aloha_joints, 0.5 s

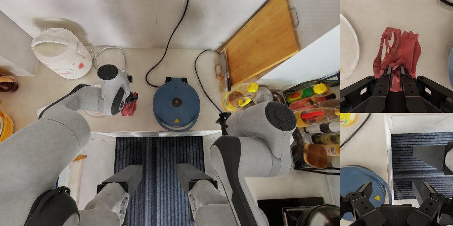R joints -1 -41 0 -154 1 112 46, 322 -261 307, -2 2 -100, -100 4 2, 85. L joints -2 12 -8 -131 2 142 -56, 522 172 128, 0 0 -100, 1 -100 0, 12. Camera 270 -8 921, 22 -7 -97, -2 -100 6
[-0.032, 0.204, -0.133, -2.289, 0.036, 2.486, -0.981, 0.14, -0.017, -0.716, 0.000, -2.689, 0.019, 1.947, 0.801, 1.00]

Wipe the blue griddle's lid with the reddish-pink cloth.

[-0.036, 0.322, -0.108, -2.295, 0.067, 2.614, -0.983, 0.00, -0.017, -0.716, 0.000, -2.689, 0.019, 1.947, 0.801, 1.00]
